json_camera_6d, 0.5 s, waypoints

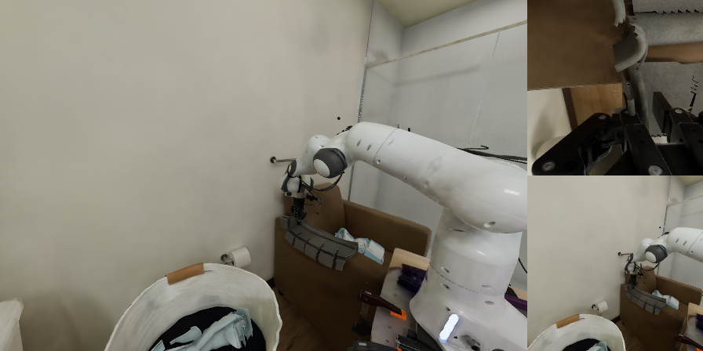R 214 295 1101, -3 98 20, 49 19 -85, 24. Camera 446, 1 -97 -22
{"arm": {"position": [0.214, 0.295, 1.101], "rotation": [0.870, -0.077, 0.487, 0.493, 0.188, -0.850], "gripper": 0.024}}

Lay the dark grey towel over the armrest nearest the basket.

{"arm": {"position": [0.210, 0.297, 1.100], "rotation": [0.897, -0.093, 0.432, 0.441, 0.150, -0.885], "gripper": 0.000}}
